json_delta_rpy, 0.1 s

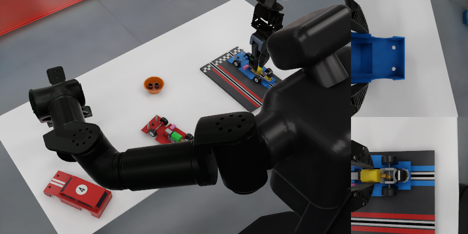R 462 -343 42, 0 0 -100, -4 100 0, 25. L 626 347 75, 47 -14 -87, -28 -96 0, 80. Camera -280 566 1170, 51 -36 -78, -59 -81 -1

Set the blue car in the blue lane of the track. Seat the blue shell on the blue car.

{"right": {"grip": 0.38}, "left": {"grip": 0.71}}
